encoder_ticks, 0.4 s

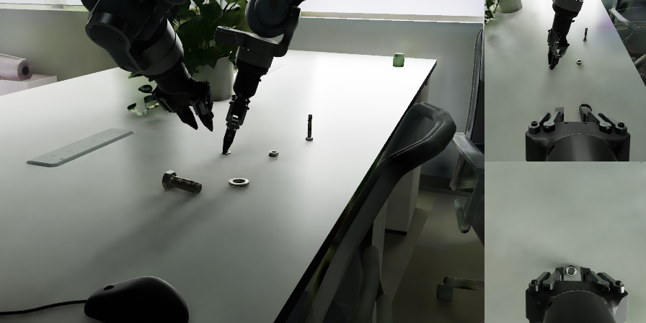R joints 38 68 -108 80 138 -24 22, 580 -108 13, 27 11 -96, 34 -94 -1, 28. L joints -37 -44 98 -76 -63 -7 51, 519 120 119, -1 -70 -71, -100 1 0, 27. Camera 101 953 355, 36 -88 -31, -92 -38 0
2478,2826,822,2956,3615,1774,2301,28,1631,1543,3164,1186,1326,1974,2628,27

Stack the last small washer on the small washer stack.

2478,2827,821,2958,3615,1778,2303,13,1631,1543,3164,1186,1326,1974,2628,27
